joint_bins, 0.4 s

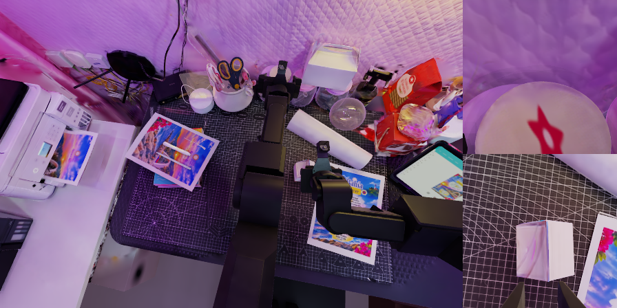R joints -55 7 90 -99 -38 -83 76, 426 34 152, 50 7 -86, 13 -99 0, 20. L joints 59 3 3 13 -3 2 -5, 767 155 129, 91 -3 -40, -3 -100 0, 95. Camera 232 195 828, 30 12 -94, 15 -99 -8

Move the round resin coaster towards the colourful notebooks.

124 129 129 130 128 128 128 52 128 128 128 128 128 128 128 236
